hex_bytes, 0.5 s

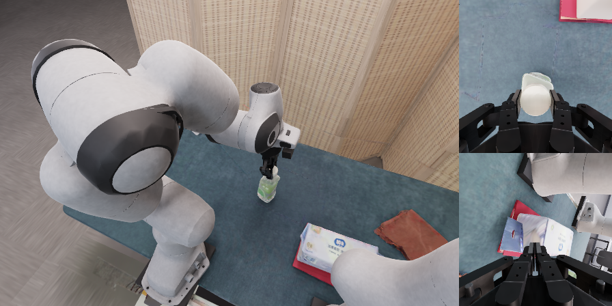R 526 708 211, -76 64 6, -65 -76 -9, 1. L 141 716 515, 17 98 -6, -40 2 -92, 36. Camera 892, 0 77 64, 100 0 0

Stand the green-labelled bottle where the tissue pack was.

800800800800800800FD57F97F39078068077ECFFF
